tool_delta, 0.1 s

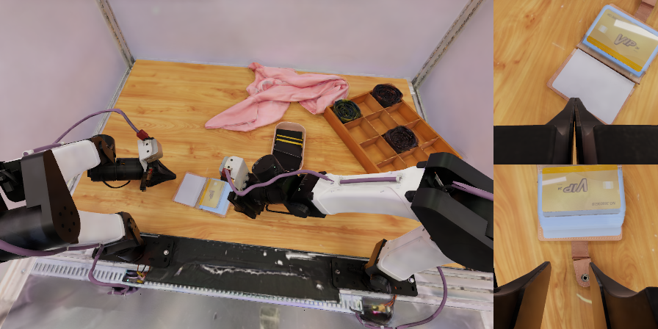R -21 661 269, -73 65 23, 32 2 95, 40. L -210 644 341, 86 44 27, 30 0 -95, 0. Camera 714, 0 86 50, 100 0 0

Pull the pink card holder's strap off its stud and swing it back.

R489503494500500498501 L500500500500500500500
